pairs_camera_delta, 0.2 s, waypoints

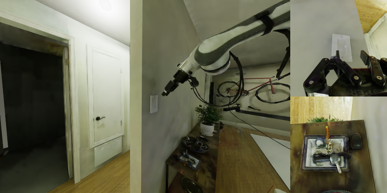R 129 -13 528, -56 72 40, -54 4 -84, 58. Camera 643, 1 -100 -6

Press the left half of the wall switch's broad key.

position x=-19 y=+29 z=+16 rotation rx=+0.0 ry=-0.4 rz=+0.0 grip=-41
